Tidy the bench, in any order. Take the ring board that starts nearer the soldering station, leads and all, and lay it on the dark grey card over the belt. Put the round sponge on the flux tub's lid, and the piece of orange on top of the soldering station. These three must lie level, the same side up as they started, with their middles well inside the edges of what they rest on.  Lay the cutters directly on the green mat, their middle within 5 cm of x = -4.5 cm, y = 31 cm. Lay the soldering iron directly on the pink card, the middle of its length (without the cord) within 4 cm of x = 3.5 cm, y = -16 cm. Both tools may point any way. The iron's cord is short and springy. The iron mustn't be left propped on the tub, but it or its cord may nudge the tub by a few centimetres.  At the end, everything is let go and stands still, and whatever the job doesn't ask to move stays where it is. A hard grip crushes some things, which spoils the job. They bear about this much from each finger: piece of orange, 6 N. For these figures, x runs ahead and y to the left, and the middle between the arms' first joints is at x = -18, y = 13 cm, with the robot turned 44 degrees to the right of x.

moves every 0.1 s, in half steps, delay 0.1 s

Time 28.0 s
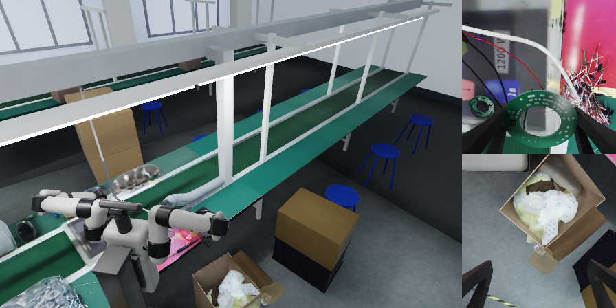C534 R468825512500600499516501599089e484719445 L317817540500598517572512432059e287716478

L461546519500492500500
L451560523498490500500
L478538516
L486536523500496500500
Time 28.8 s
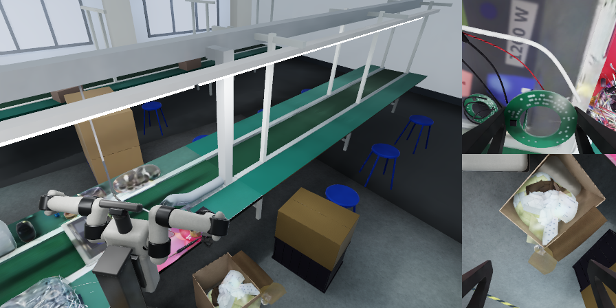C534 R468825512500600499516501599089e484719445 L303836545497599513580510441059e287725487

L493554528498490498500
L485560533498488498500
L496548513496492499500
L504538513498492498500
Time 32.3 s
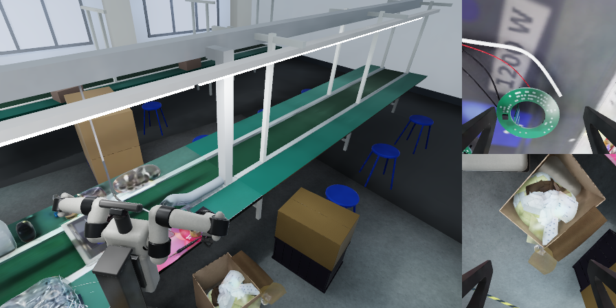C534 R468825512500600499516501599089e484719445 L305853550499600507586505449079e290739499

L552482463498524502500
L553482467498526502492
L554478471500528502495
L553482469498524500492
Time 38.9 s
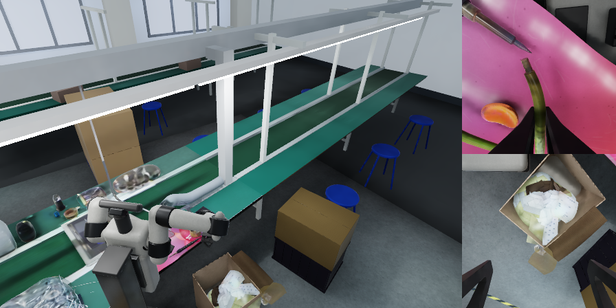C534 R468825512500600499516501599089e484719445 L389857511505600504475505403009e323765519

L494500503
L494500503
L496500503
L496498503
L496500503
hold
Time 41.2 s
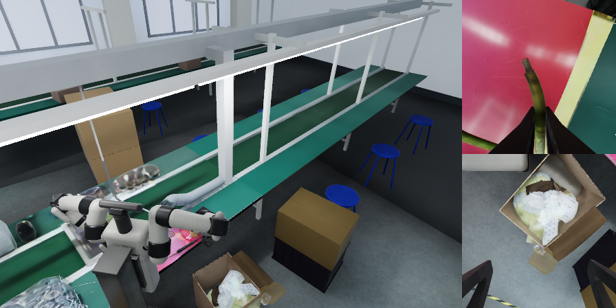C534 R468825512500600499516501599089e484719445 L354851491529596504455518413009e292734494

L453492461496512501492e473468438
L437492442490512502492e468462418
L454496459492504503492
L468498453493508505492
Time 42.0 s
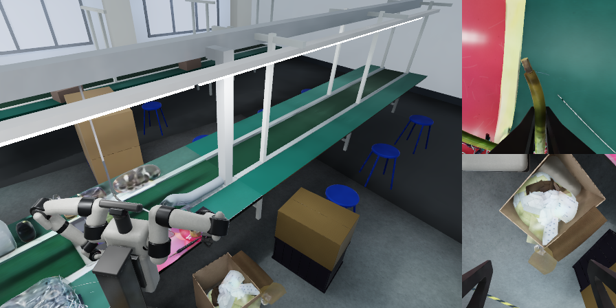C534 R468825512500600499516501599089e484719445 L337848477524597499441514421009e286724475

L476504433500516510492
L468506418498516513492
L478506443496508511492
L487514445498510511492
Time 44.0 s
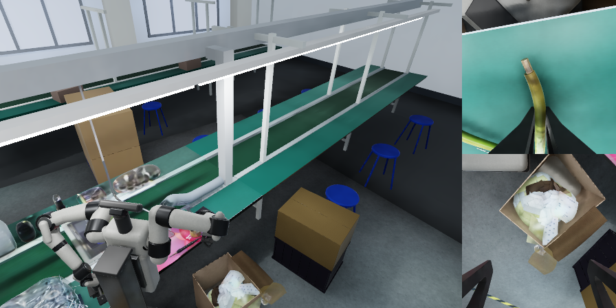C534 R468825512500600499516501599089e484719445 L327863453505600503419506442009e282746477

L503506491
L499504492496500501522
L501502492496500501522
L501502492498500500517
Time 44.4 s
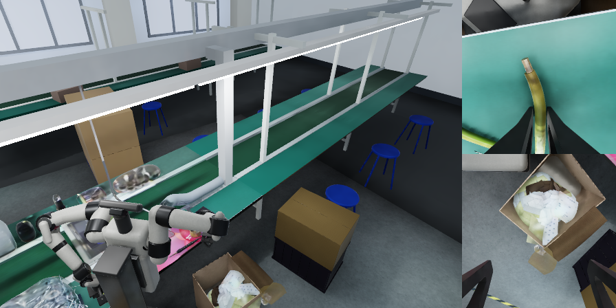C534 R468825512500600499516501599089e484719445 L327864453505600503419506442020e282747477

L501502494
L499502494
hold
hold
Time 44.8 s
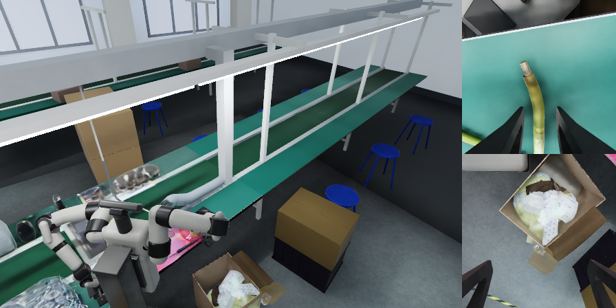C534 R468825512500600499516501599089e484719445 L327864452505600502419505442029e282747477

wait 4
R478504502502490498493 L500494498
R458510503501482496493 L500486498
R434514503501474496483 L500472498
R426514505501470496487 L501460496
R441512502499476496494 L500466500
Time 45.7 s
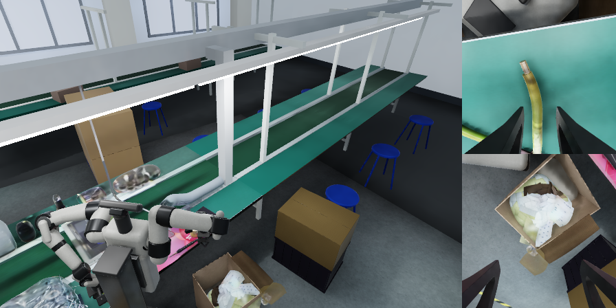C534 R459827513504600500503499600071e485721449 L327861451505600501419505442029e282744476

R441512502499476496487 L499462504
R437512501501472494487 L500454502
R439510498500474498494 L498460500
R440508502502474498491e490504546 L496482503
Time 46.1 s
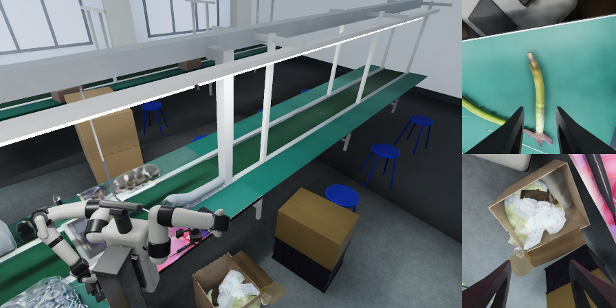C534 R447830513506600501484500599054e485725456 L327853451505600501419505442029e282735474

R438510505503472493491e485506557 L500494500
R447506511505476495495 L504496499
R445504513506476497500 L504496499
R440506506505472495500 L504496499
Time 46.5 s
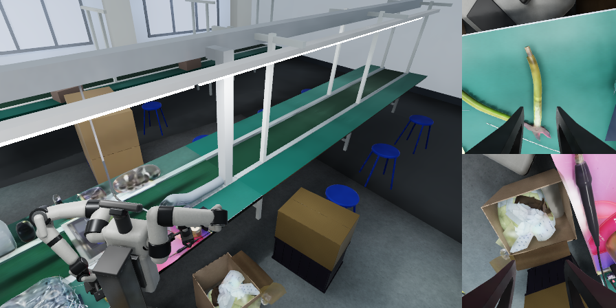C534 R436832513509600504467499595045e483727465 L327852452504600501419504442029e283733474

R441508498504474497500 L504496499
R440508496504476497500 L502496498
R437506501506474497500e470510562
R437506499504476497500e469508558
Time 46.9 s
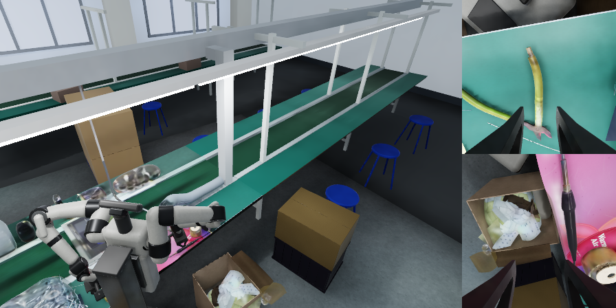C534 R425833513510599509451497587045e480730474 L327852452505600501419505442029e283732473

R440504506506476497500
R436508503506474497500
R437510497504476497500
R437514499506476497500
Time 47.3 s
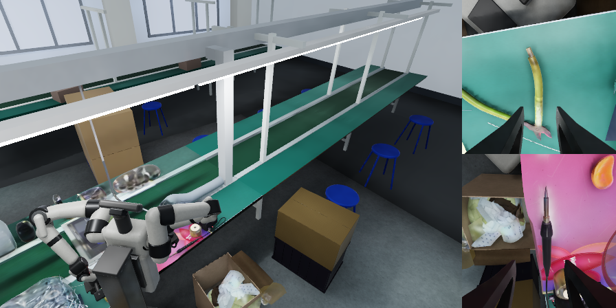C534 R411834513509599514436495577045e473733486 L327852452505600501419505442029e283732473

R435518499506474497500
R438518494504474497500
R446524503504476497500
R455532508503478495500
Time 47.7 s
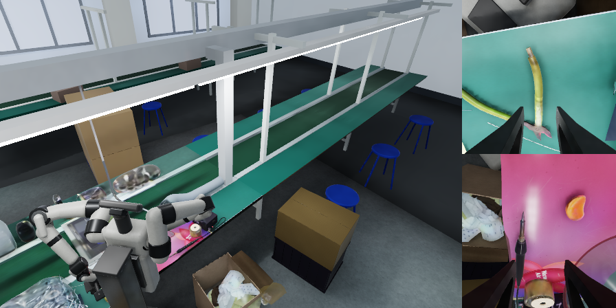C534 R399837514508598520424494564045e465738495 L327852452505600501419505442029e283732473

R456530503504480497500
R465522496502484498500
R480522499502488498500
R489524506502490498500
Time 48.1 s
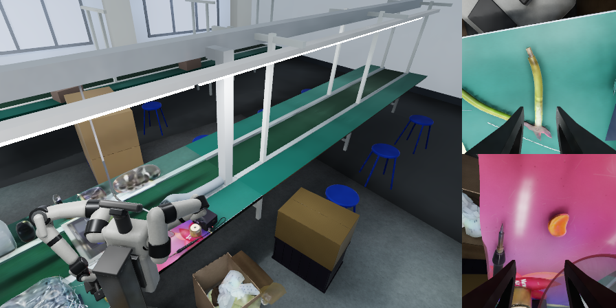C534 R392842515508597523417494555045e458743501 L327852452505600501419505442029e283732473

R490522504500492498500
R490518502500492500500
R492514501500494500500
R494514501502496500500
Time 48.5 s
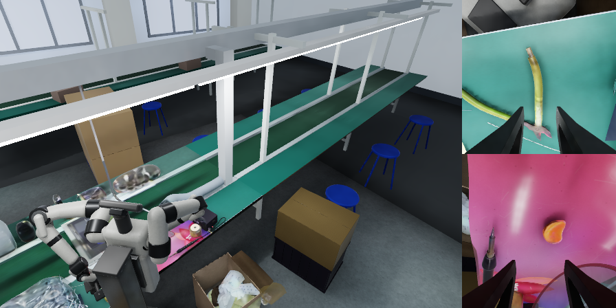C534 R390846516508597524414495551045e455745503 L327852452505600501419505442029e283732473

R494512501502496500500
R494512499500494500500
R494510503e504516497
R494510501e506518497
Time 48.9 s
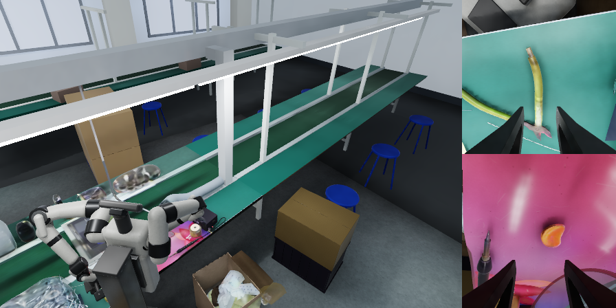C534 R389848517508596526412495548045e454746503 L327852452505600501419505442029e283732473

R499508496
hold
hold
hold
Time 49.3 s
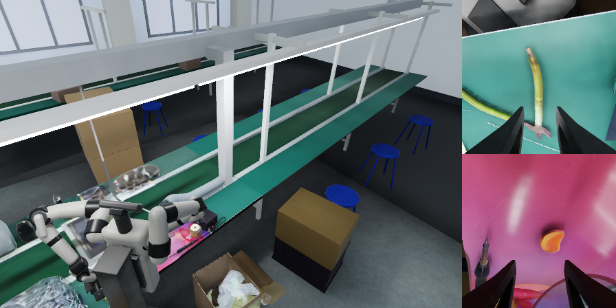C534 R389849516508597525412495547045e454749503 L327852452505600501419505442029e283732473

hold
R501518516504502499500
R499536531506506497500
R496546535508508499500
R486544535508510501500
R488542524504506501500
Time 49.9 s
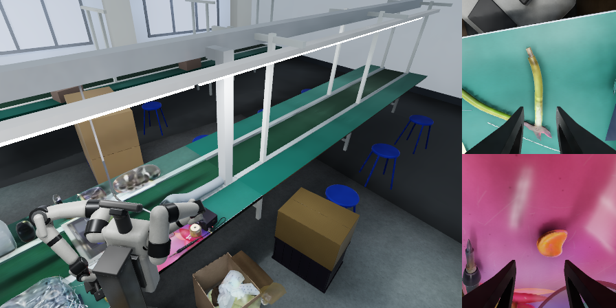C534 R390857522512595528414496551045e452754504 L327852452505600501419505442029e283732473

R487536516
R489524506
R490516500
R490510500e503518493
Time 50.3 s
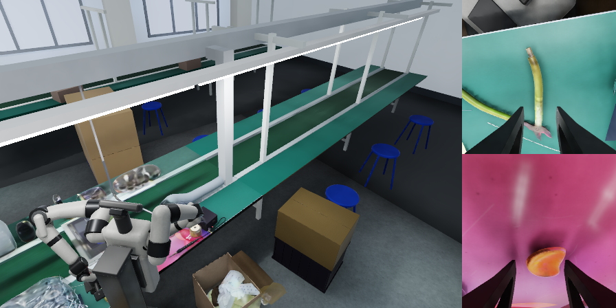C534 R390863525513595529415495553045e450760504 L327852452505600501419505442029e283732473

R492510499e505518493
R492508499501498504481
R494508499501498504481
R486502502503496508491
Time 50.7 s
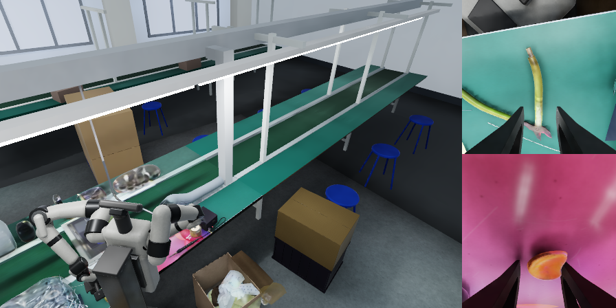C534 R391864525515595528416498554032e451761503 L327852452505600501419505442029e283732473

R500500500500500500500
R500500500500500500500
hold
hold
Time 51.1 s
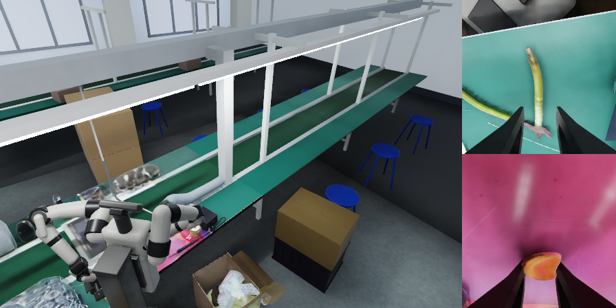C534 R390864525514595528415497553027e451761503 L327852452505600501419505442029e283732473

hold
hold
hold
hold
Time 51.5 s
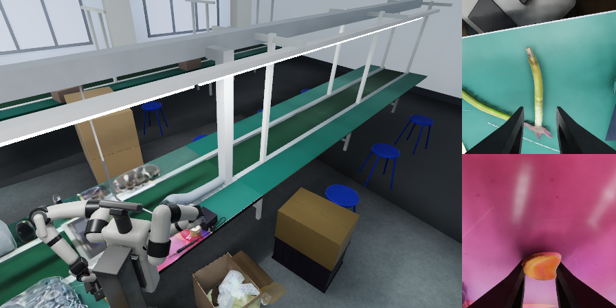C534 R390864525513595529415496553027e451761503 L327852452505600501419505442029e283732473

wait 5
R500490498
R502480498
R504464489
R511454480
R508468486
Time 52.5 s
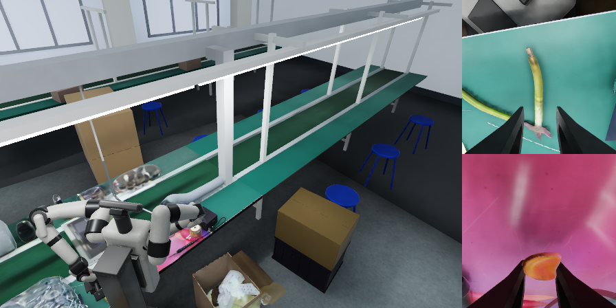C534 R389858524512595529415494553027e452758503 L327852452505600501419505442029e283732473

R507490495
R506500501
R504500499
R504500499
R504500499
hold
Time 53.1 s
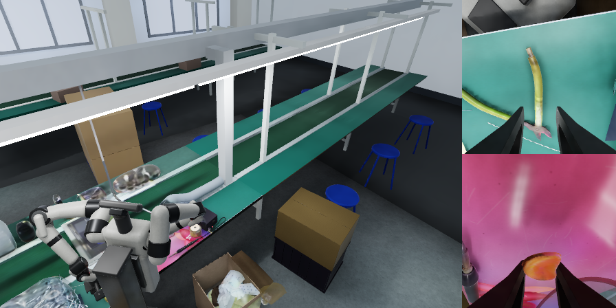C534 R390856523512595529415494553027e453755503 L327852452505600501419505442029e283732473

hold
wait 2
R525494492
R550488485500502500500
R567482489502504500500
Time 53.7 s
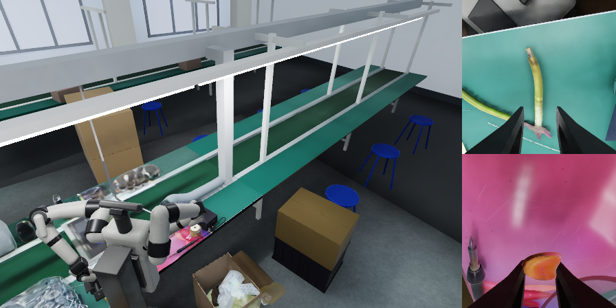C534 R394855522513595529416496553027e455754502 L327852452505600501419505442029e283732473

R569476498504504501500
R561476504505502503500
R561476514504502501500
R557474525504502501500e546464458
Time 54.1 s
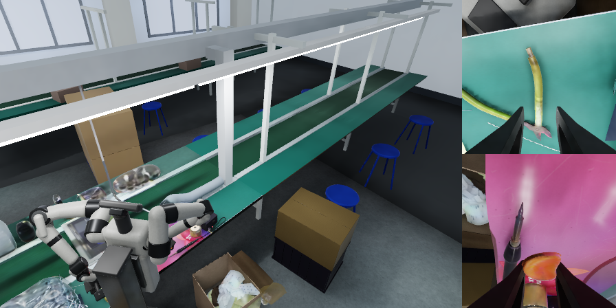C534 R408851521514594530417494556027e465746496 L327852452505600501419505442029e283732473

R558472531505502503500e545466454
R536482522
R528482532502502502500
R526478544503500504500
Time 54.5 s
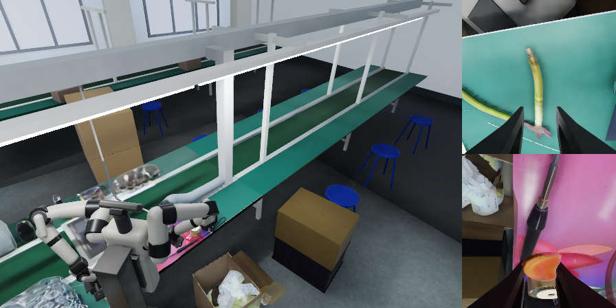C534 R419847525515594531418494558027e472739488 L327852452505600501419505442029e283732473

R544472557504504501500
R537484536
R525486538500504500500
R525486549496506503500
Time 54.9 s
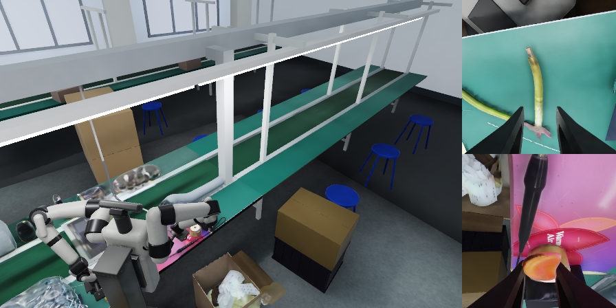C534 R426843533516593532420493559027e473735486 L327852452505600501419505442029e283732473

R537480565498508500500
R525486540
R518490535494506501500
R521488549490508502500
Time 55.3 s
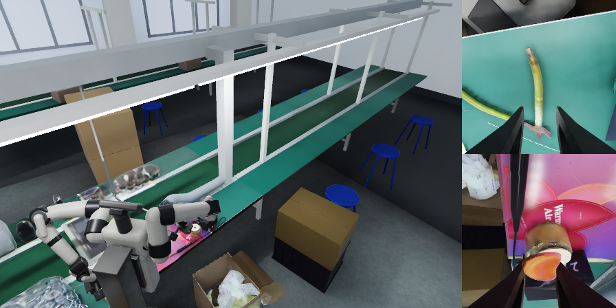C534 R431840543517594530423494563027e474733486 L327852452505600501419505442029e283732473

R534482569493512497500
R515490540496506499500
R510494535496504501500
R514490548494506501500
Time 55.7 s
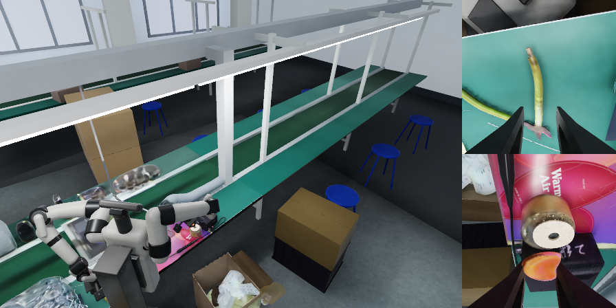C534 R437837553520595525427497569027e473733488 L327852452505600501419505442029e283732473

R530486566496510499500
R511488543
R508496535498504500500
R514500544498504500500
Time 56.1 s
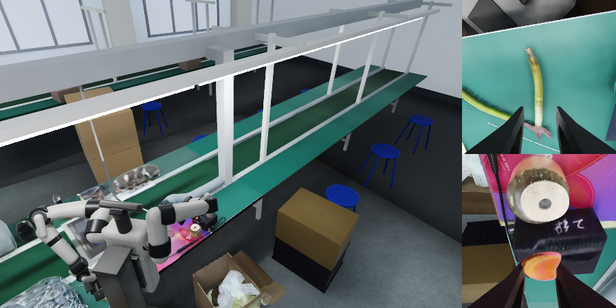C534 R443834564523595522431499573027e471733491 L327852452505600501419505442029e283732473

R527496562500508500500
R511494541
R506506537500504502500
R512518547500504502500
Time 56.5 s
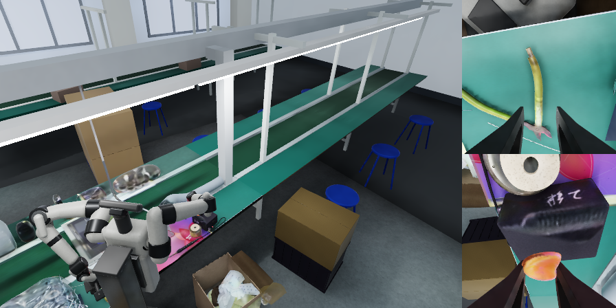C534 R448833574525594522435499576027e468736494 L327852452505600501419505442029e283732473

R523522553500508502500
R510512537
R496522523503500504500
R492536515503498506500
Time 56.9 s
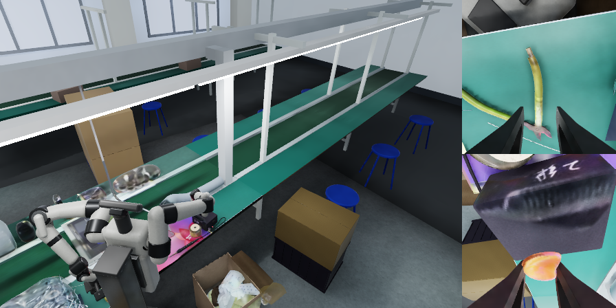C534 R453836582526594521439499580027e465741498 L327852452505600501419505442029e283732473

R496538513503500506500
R497530509
R492520512503500504500
R491516510
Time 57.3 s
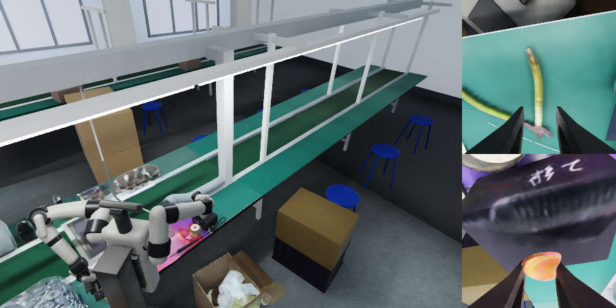C534 R454842584525594522440497580027e463745500 L327852452505600501419505442029e283732473

R491516506
R492512503
R492510503
R491510506
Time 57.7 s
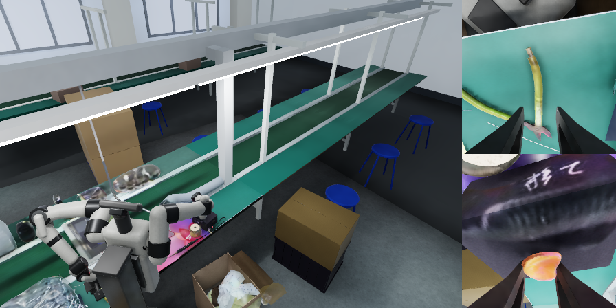C534 R454844585525594522441496581027e462747501 L327852452505600501419505442029e283732473

R490512504
R490512500
R490510502
R492508503
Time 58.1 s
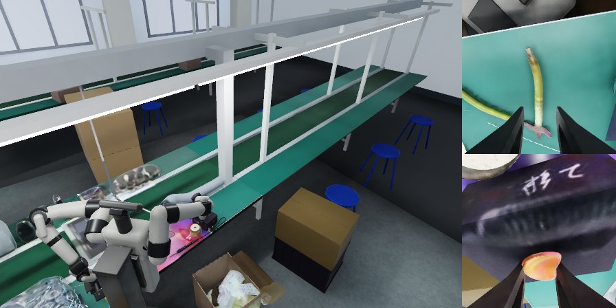C534 R454846585525594523441496581027e462748501 L327852452505600501419505442029e283732473

R492506503500498502518
R490504502501496504518
R490502502500496502510
R492502503
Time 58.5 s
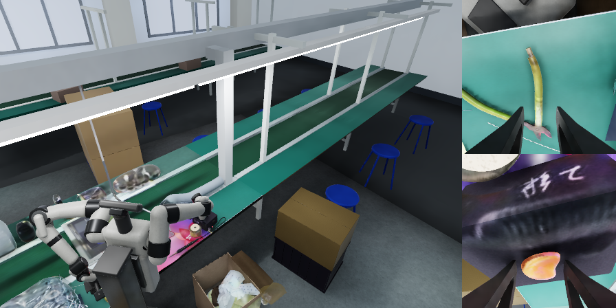C534 R454846585524594523440496580044e462748501 L327852452505600501419505442029e283732473

R492502501
R494502501
R496502501
hold
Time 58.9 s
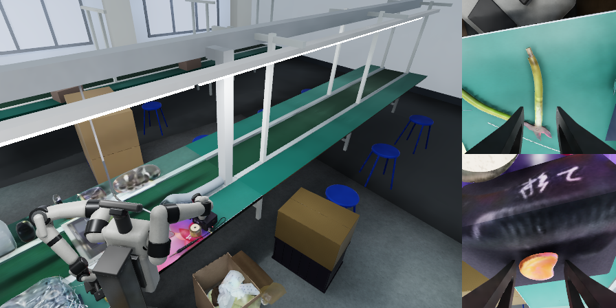C534 R454846585524594523440496580045e462748501 L327852452505600501419505442029e283732473

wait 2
R498492498
R495482497
R489470482497498509500
R489460471496498513500
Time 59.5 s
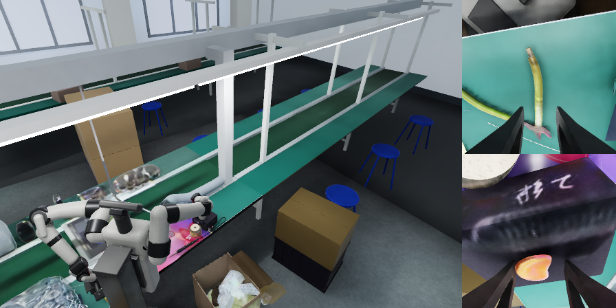C534 R451845585521595523439494579045e463748500 L327852452505600501419505442029e283732473

R492470451492496515495
R487482435489494520495
R483488434490492522500
R483492434490494522500
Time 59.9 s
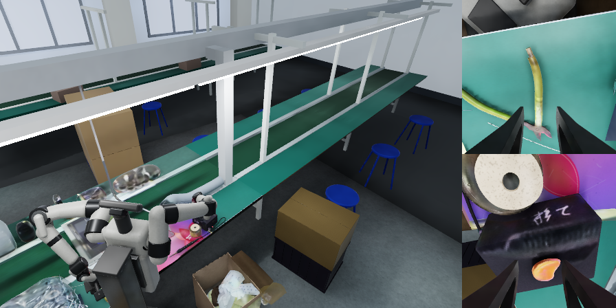C534 R446840575507598518436490576040e469742495 L327852452505600501419505442029e283732473

R481488434492494522500
R479488435494492523500
R481492434494494521500
R480494432491498520500
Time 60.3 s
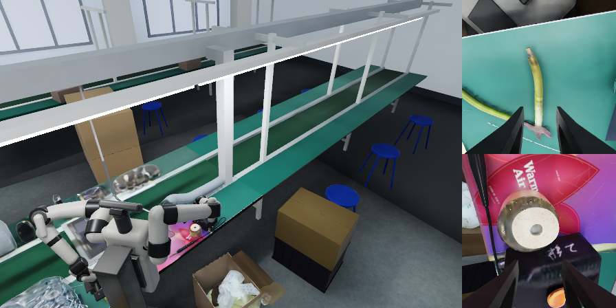C534 R440839562489599513434484573040e475739488 L327852452505600501419505442029e283732473

R476494429491498520500
R484494454494498513500
R486504454492498514500
R481512448492498515500
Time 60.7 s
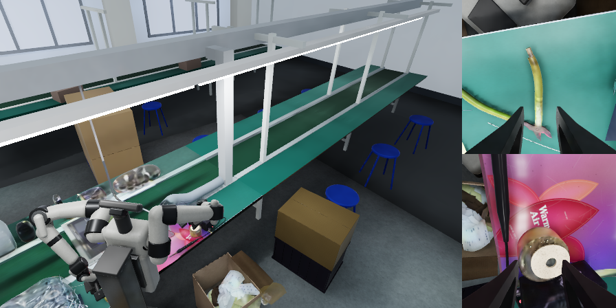C534 R435839550477597507434479572040e478737483 L327852452505600501419505442029e283732473

R480518441491498516500
R483520446490500514500
R491508471495500509500
R495512483497500507500
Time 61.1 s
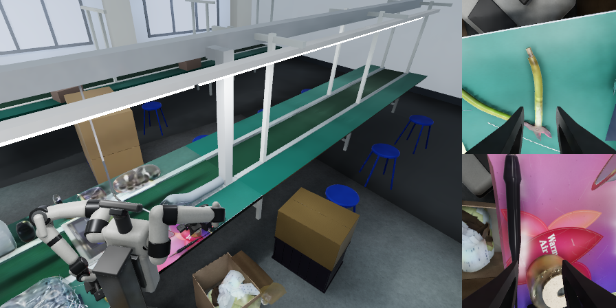C534 R432842541468595502435476572040e480739480 L327852452505600501419505442029e283732473

R496516487497500507500
R498522486
R498518490498500502500
R499512494
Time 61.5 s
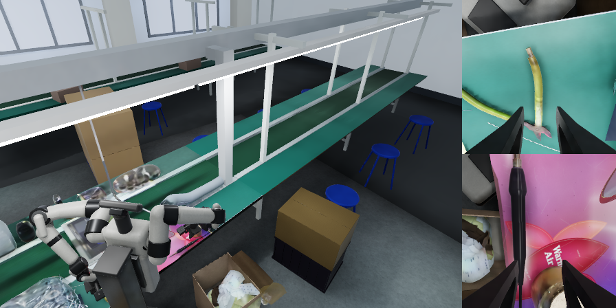C534 R430845538464593500436475573040e480741480 L327852452505600501419505442029e283732473

R501512494498500502500
R501510496
R501510494498500502500
R499508496
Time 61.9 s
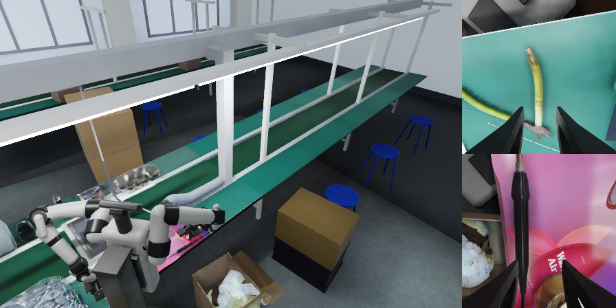C534 R430848537462593499436475573040e480742481 L327852452505600501419505442029e283732473

R501510496
R502506498
hold
R506500501
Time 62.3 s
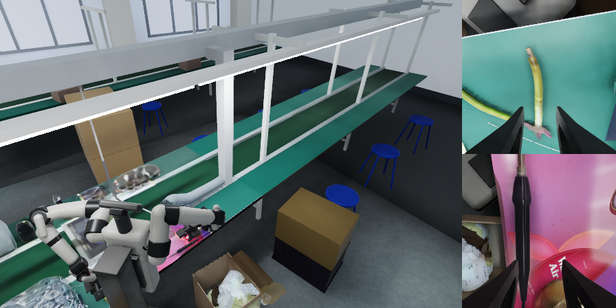C534 R429849536461592499436474572040e480744481 L327852452505600501419505442029e283732473

R506500501
R504500501
R502498502
hold
R499516496500502502500
R498534488
R497548482
R489548482
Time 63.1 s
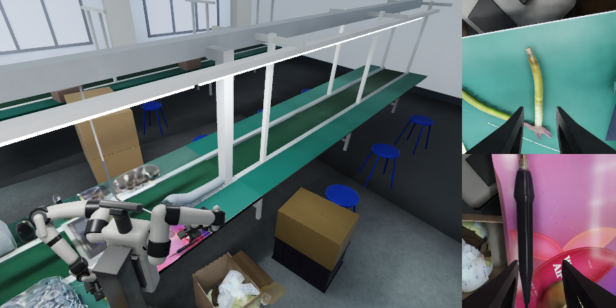C534 R430853536461592500437473573040e479745481 L327852452505600501419505442029e283732473

R490530488
R494526489
R497528494
R497522494
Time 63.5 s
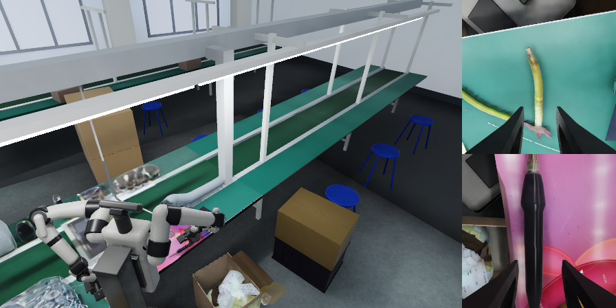C534 R429859534461592500437474573040e479750482 L327852452505600501419505442029e283732473

R493516495
R496514501
R498514500
R497512494
